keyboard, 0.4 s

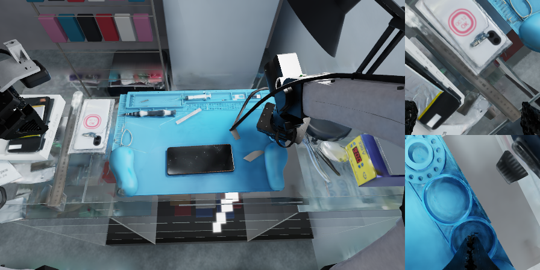R 201 538 309, 17 95 27, 89 -4 -45, 3. L -334 405 264, 18 96 19, 73 0 -68, 86. Camera 561, 1 87 48, 100 -2 0

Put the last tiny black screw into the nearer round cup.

R> f1 s1 x2 L> x1
